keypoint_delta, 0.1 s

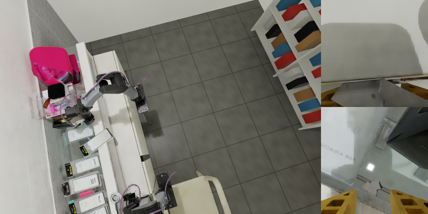R -486 1181 207, -25 94 -21, -69 -2 72, 32. L -231 1260 -310, -69 71 -13, -22 -3 98, 44. Camera 1418, 0 97 24, 100 0 0

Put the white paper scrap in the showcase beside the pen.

R495512499510501505514504497 L499496499501502486503498495
